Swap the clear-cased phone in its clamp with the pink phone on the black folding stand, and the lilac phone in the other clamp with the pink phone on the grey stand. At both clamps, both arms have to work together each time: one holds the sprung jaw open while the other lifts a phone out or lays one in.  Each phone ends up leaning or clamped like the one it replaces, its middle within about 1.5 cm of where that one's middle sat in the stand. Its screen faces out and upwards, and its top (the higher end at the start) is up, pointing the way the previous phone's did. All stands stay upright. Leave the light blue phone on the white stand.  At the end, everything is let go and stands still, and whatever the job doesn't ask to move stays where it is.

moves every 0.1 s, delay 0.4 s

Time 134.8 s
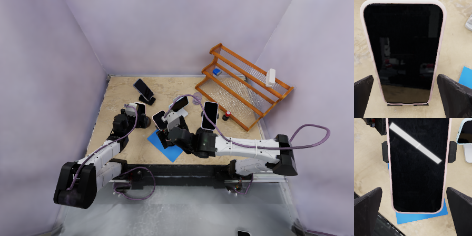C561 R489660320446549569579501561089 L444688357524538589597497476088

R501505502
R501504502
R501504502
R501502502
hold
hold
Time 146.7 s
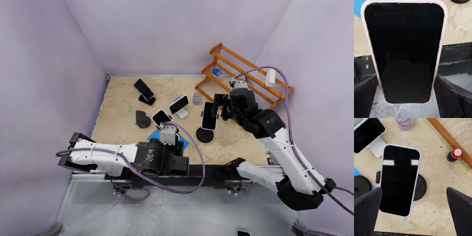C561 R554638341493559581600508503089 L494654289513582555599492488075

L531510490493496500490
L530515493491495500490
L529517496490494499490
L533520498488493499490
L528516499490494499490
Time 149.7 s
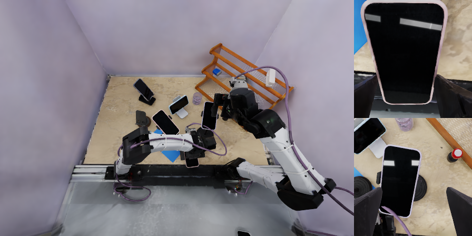C561 R554638342492558581600508503089 L522704299498598520599500513075

L494504502499501504490
L493503501499501504490
L494502502499501503490
L496499502
L497498501
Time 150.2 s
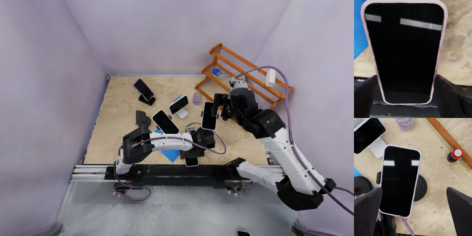C561 R554638342492558581600508503089 L521705300497598520599500512075

L498498499
L499499499
L500499499
L501498499
L502498500
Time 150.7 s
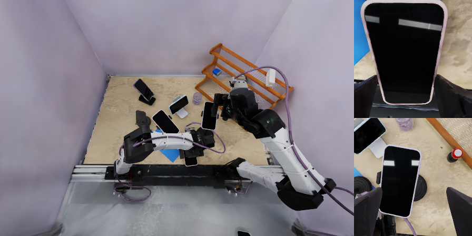C561 R554638342492558581600508503089 L520706301496598519599502512075

L502499500
L503499500
L503499500
L503499500
hold
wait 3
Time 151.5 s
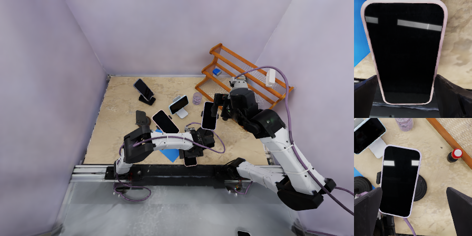C561 R554638342493558581600508503089 L520706301495598519599503512075

L500502500
L500504500
L500509500
L500513500
L500514500
L498513500
L496510499
L495509499
L495507499501500501514
L495507499501500501514
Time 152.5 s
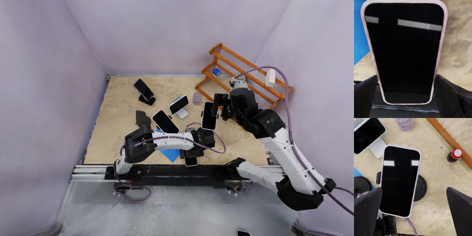C561 R554638342493558581600508503089 L521708301496598519599502512075

L494507499500500501513
L494506500
L496504500
hold
hold
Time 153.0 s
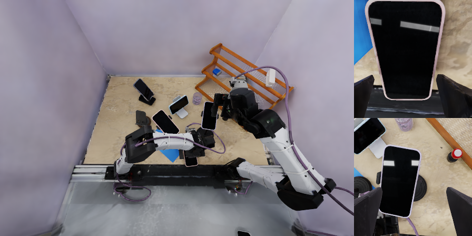C561 R554638342493558581600508503089 L521709301496598519599502512088

hold
hold
L499495500
L500491499
L499482494
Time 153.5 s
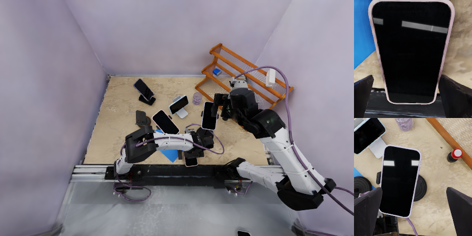C561 R554638342493558581600508503089 L520710301495598519599503512088

L499473488
L497463480501499501500
L495455471501499502500
L495449468501499502463
L494447471502499502463
L493458482502498502473
L498460491505501497500
L503461497507505493500
L507459504511511488500
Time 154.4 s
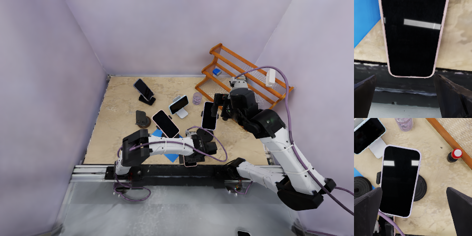C561 R554638342493558581600508503089 L520701292494598519599504509066

L510456509514516485500
L510457514516520484500
L508462517518522485500
L507468517519522487500
L509469516519522488500
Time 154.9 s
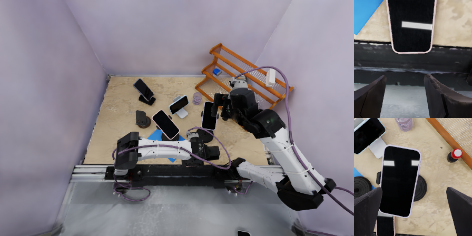C561 R554638342493558581600508503089 L520687288502597525600497502051

L511468516519522488500
L513466517519523487500
L513466518519523487500
L513465518519523487500
L515465519519523486500
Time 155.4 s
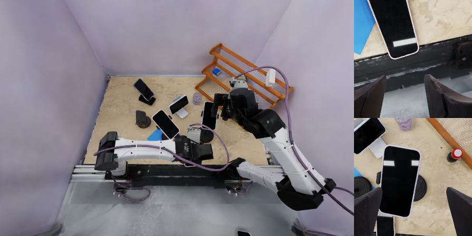C561 R554638342493558581600508503089 L521677293524589538596484477051

L516465520519522486500
L515465523519522486500
L516464524519522486500
L517465522519523486500
L517465520518524486500
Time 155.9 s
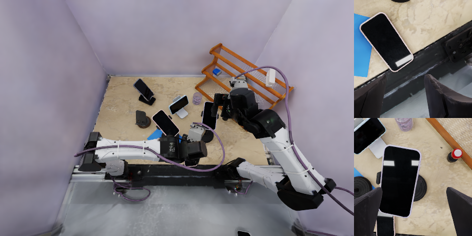C561 R554638342493558581600508503089 L522669296544579543584480450051

L518465520518525486500
L518465520518526486500
L518465520519527486500
L518465520519527486500
L518465520519528486500
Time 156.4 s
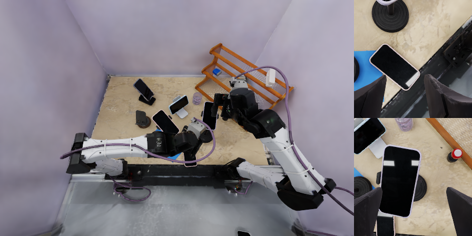C561 R554638342493558581600508503089 L523661305562565544568483429051

L517465520519528486500
L516466520519529486500
L515466519519530486500
L514467520519530486500
L514470520519531486500
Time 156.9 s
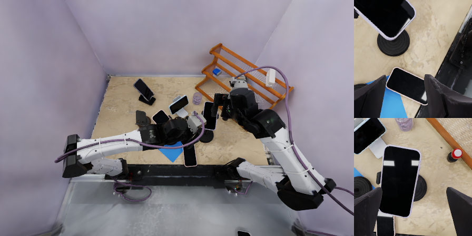C561 R554638342493558581600508503089 L524655316578551535545493411051

L514474522518531487500
L514477523517531488500
R497501497499501500500 L513474527517530487500
R495502494498503499500 L512468530518529486500
R489504486495509498500 L511468532518528485500
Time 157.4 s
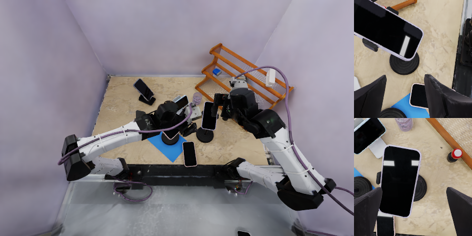C561 R554638342493558581600508503089 L525650325589540522522504403051

R484507479491514498500 L510471532517527486500
R489507483492514498500 L509476519514521488500
R495514483491516496500 L508485511511517490500
R501519483491516495500 L506492503509514492500
R501513483493514495500 L506493503508512492500
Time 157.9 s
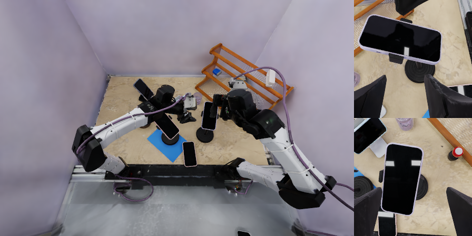C561 R551637339494559581600508502089 L526650340594533503498515401051

R500513487495510496500 L505499505506508494500
R504515493496508496500 L504500504505506494500
R506515496497506496500 L504501501505506495500
R505515496498504496500 L504504500503505495500
R504518496497503495500 L503505500503505496500
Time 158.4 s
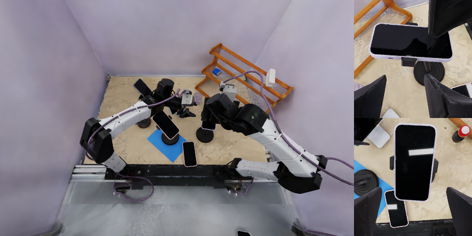C561 R544641334505567574599506489089 L527651345596528493486522404051

R503517496497502495500 L503504500502504496500
R503515498498502495500 L503503500502504496500
R502516499498502495500 L503503500502504496500
R502516499498501496500 L503503501502504496500
R501513500499501496500 L503502501502504496500
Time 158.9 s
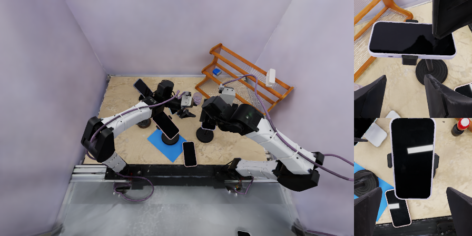C561 R544644333507567573599506485089 L527653345596527492485524404051

R501510500499501497500 L503500501501504496500
R502508500499501497500 L503498500501504497500
R502508499499501497500 L503497500501504497500
R503508499499501496500 L502497500501504497500
R503507499499501497500 L502497500501504497500
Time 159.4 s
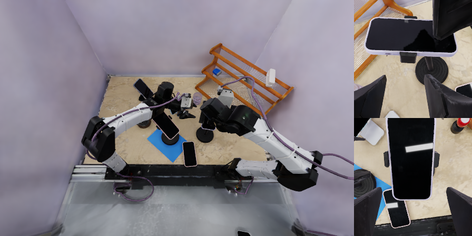C561 R544646333509568573599505484089 L527655345596527492485525404051

R502504499 L502497500501504497500
R501503499 L502496501502503497500
R501502499 L501495500502502498500
R501502499 L501495500
R502501499 L501496501
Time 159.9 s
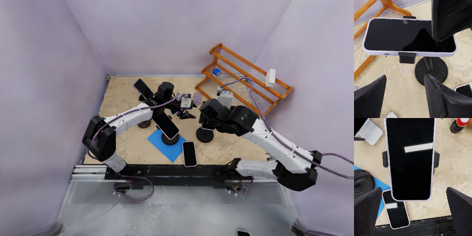C561 R544648333510568572599503483089 L527656345596526490484525404051

R502501499 L500497501
L500497501
L500497501
L500497501
L500497501
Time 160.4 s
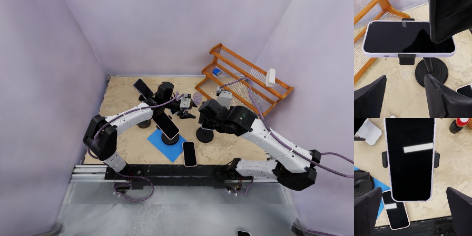C561 R544648333511568572599503483089 L528655345596524488482526405051

L500497501
L500498501
hold
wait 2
R499505500 L502502500
R497510501500499501500 L505504500501500501500
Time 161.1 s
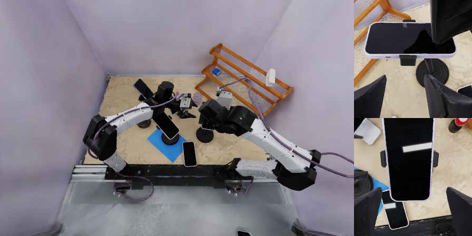C561 R544648333511568572599502483089 L528655345596524488482527405051

R495517502 L509507500502501501500
R492516504502499504500 L513510500502501502500
R490513505504498506500 L514514500502501502500
R489506505504498507500 L513514499
R490502506504498507500 L512512497
R490501506503498506500 L512508497
R492504506503498505500 L513507498
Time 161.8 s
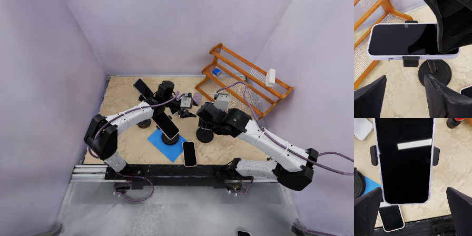C561 R545656332514570570599498483089 L529655347596524488482529406051

R492505505502498505500 L513507498
R492503504502498504500 L512506499
R492500505502498505500 L511505499
R493500505502499505500 L511504499
R494500504501499505500 L510504499
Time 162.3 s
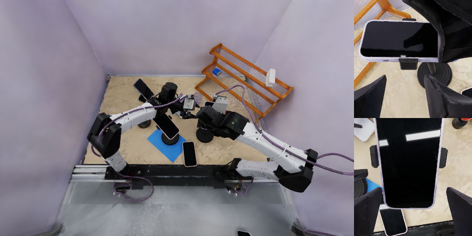C561 R544659333512569572599500483089 L531658346596525488480528406051

R495498503501499505500 L508504498
R495496503501499505500 L507504498
R494496502501498504500 L506503499
R494496502501498504500 L506504498
R494496502501498504500 L506504498
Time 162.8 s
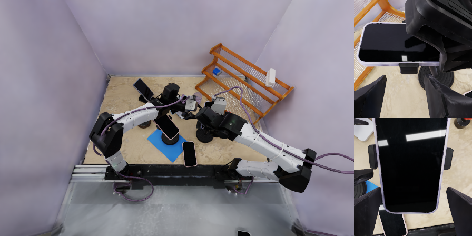C561 R544662334512568572599501483089 L533658346596525488480529406051

R495496502501498504500 L505504498
R496498501500499503500 L503503499
R498499500
hold
hold
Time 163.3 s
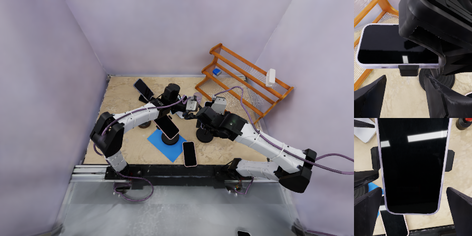C561 R543661334509568573599503484089 L535659345596525488480530407051

hold
hold
R500502501
R500504502
R500503502
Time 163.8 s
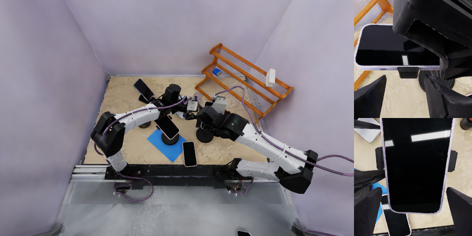C561 R542660334508568573599505485089 L535659346596525488481530406051

R500503501
R500503500500500499460 L500500500500500501460
R500503500500500499460 L500500500500500501460
R500503500500500499460 L500500500500500501460
R499502500500500500460 L500500501501500500475
R499502500500500500460 L500500501501500500475
R499502500500500500460 L500500501501500500475
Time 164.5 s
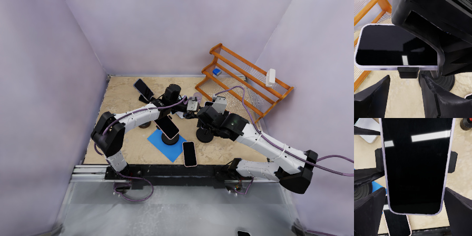C561 R542661335508568573599505485077 L535659345596526488481529406033

R499502500
R499502500
hold
hold
hold
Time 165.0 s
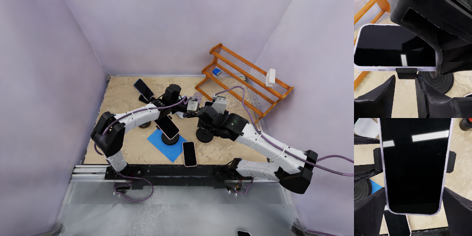C561 R542661335508568573599505485075 L535659345596526488481529406026

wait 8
R502501499 L496500500
R504501499 L493499501
R506502498 L489499501
R508501497 L487499500
R509501497 L484499500
R510501496 L482499500
R510502496498500498490 L482499500
R511502496497500498490 L483499499
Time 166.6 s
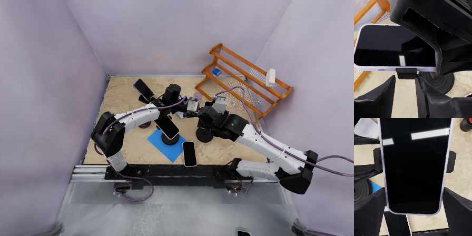C561 R542661335507567574599506485075 L535659346596526488480530407026

R512500495498499502490 L485499498
R513498494499497507490 L485499498
R513497492500495512490 L486499498
R513496492501493516490 L487499497
R514496492501493515490 L492499497
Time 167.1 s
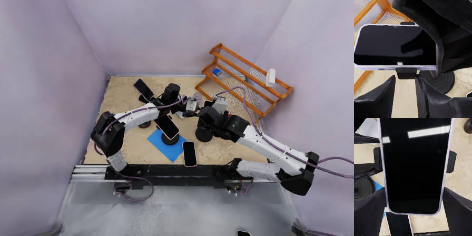C561 R542661336505566575599508486075 L534659346596526488480531407026

R514497492501493513490 L497500496
R512499493500496506490 L503500496
R511502495 L508500495
R508503496499500495490 L515501494
R505503497499501495490 L522501493
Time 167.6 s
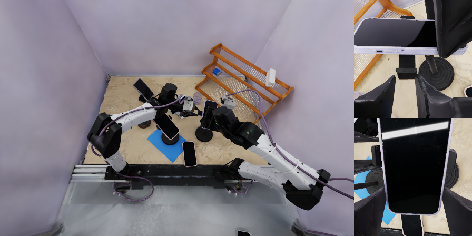C561 R541658335482562577594533495075 L531659347596526489481531407026

R503502498499501495490 L528501492
R502500499500502495490 L532501494
R503498500500504494490 L531501496
R504495501500506494490 L528501497
R506486498501508493490 L521501498
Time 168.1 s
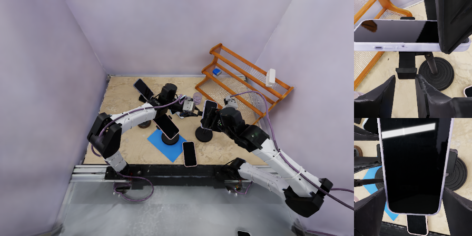C561 R541658334475560576592540499075 L531659346596526489480531407026

R509478495502511491490 L517501499
R513475486501512487490 L517501499
R516471480501512484490 L517501500
R521473480501508487490 L516501501
R527473485502505492490 L515501502
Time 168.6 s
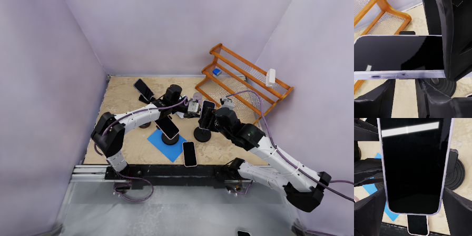C561 R538658334480562576594534497075 L536659345596527488480531407026

R540472490503503497490 L514501501
R548468489503501499490 L510501500
R543465491504500501490 L507501500
R542470488503494501490 L506501500
R540476486501489500490 L506501500
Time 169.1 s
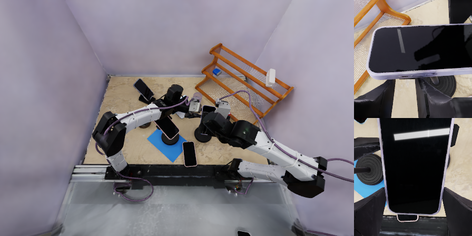C561 R541658325494570571598516493075 L538659344596526488480531407026

R534481488501489500490 L504501500
R535488488502486500490 L502501500
R531497489502482499490
R525501492502482498490
R521506496502481497490
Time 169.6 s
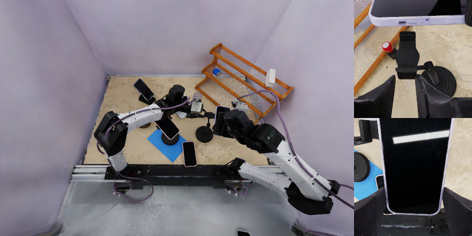C561 R560653322495571570598517490075 L540659344596526488480530407026

R514507498504477497490
R516512500504479497490
R519516503504482495490
R515517505505480493490
R513520507504480492490
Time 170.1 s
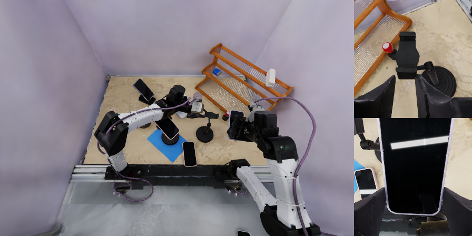C561 R573658319493575566598516492075 L540659345596526488481530407026

R515523511504481492490
R517524516504483490490
R516523518505483490490
R512524520505483490490
R509525521504484491490
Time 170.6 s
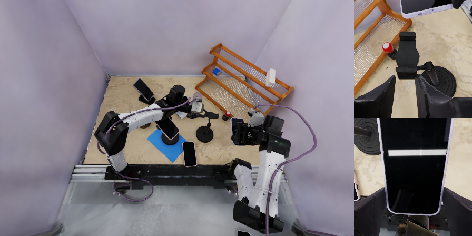C561 R582671316489581557599513500075 L540659345596526488481530407026

R507523521504485492490
R504524520503486492490
R503521520503487493490
R502517519504489493490
R504506519506492494490
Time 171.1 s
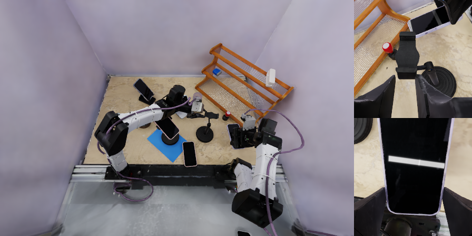C561 R586688317485587548599509514075 L540659345596526488481530407026

R505503517507494495490
R504500515507496496490
R503502513507496497490
R502502511505496497490
R502500511505497497490
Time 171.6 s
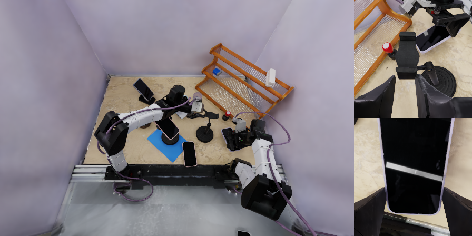C561 R585701317482590539597508525075 L540659345596526488481530407026

R502497512506497497490
R503497513506497498490
R503497512506498498490
R502498512505498498490
R502495512506498498490
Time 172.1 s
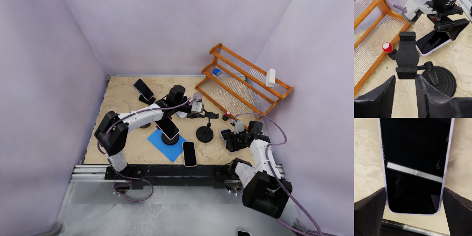C561 R585705317483591538596507526075 L540659345596526488481530407026

R503492512506498498490
R503490513506498498490
R503489513506498498490
R502489512506498499490
R502489512506498499490
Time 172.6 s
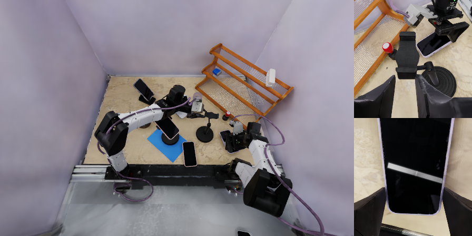C561 R585708317483591537596507526075 L540659345596526488481530407026

R502490511506498499490
R502490511505498499490
R501490510505498499490
R501491509504499500490
R500494507503499500490
